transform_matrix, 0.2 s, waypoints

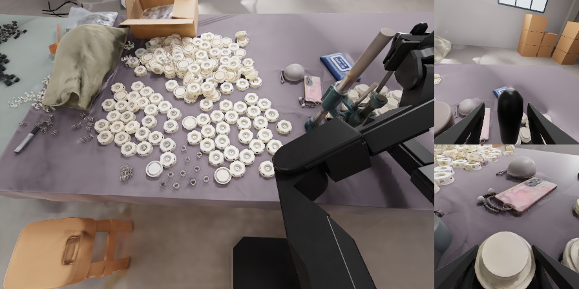R 679 -114 20, 74 58 -34, 62 -78 1, 63. L 637 -79 404, 96 -25 -12, -23 -96 14, 51. Camera 191 357 699, 44 5 -90, 5 -100 -3
right matrix: 0.263 0.620 0.739 0.679 0.215 -0.784 0.582 -0.114 0.941 0.006 -0.340 0.020; gripper: 0.063
left matrix: 0.153 -0.234 0.960 0.637 0.105 -0.962 -0.251 -0.079 0.983 0.139 -0.123 0.404; gripper: 0.051

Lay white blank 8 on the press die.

right matrix: 0.265 0.619 0.740 0.678 0.211 -0.786 0.581 -0.114 0.941 0.002 -0.339 0.020; gripper: 0.022
left matrix: 0.147 -0.233 0.961 0.637 0.104 -0.963 -0.250 -0.079 0.984 0.137 -0.117 0.403; gripper: 0.052
